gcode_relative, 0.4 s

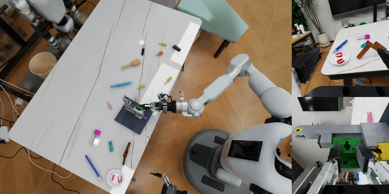R 587 -25 119, 91 41 -2, -1 -1 -100, 29. L 399 313 139, 100 9 -3, 8 -97 -24, 102. Camera 450 205 1100, 13 -28 -95, -91 -41 0

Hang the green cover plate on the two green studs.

T1 G91 G1 X0.9 Y3.1 Z1.0 A0.0 B0.0 C0.0 S0.0
